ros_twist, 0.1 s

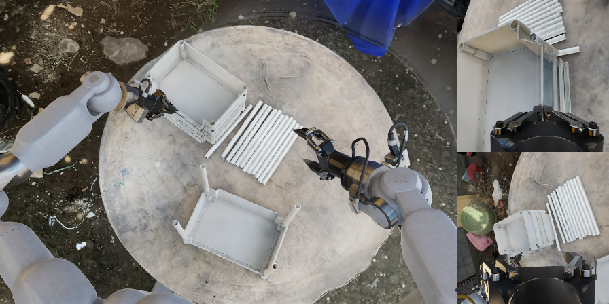R 517 -54 386, 34 65 -68, -36 -58 -74, 87. L 576 329 132, 42 -39 -82, -82 21 -53, 2. Camera 133 -47 1275, 32 14 -94, 42 -91 0

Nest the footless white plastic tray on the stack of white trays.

right_twist: {linear: {x: 0.000, y: 0.000, z: 0.000}, angular: {x: 0.00, y: 0.00, z: 0.00}}
right_gripper: {position: 0.088}
left_twist: {linear: {x: 0.000, y: -0.003, z: -0.021}, angular: {x: 0.00, y: 0.00, z: 0.00}}
left_gripper: {position: 0.000}
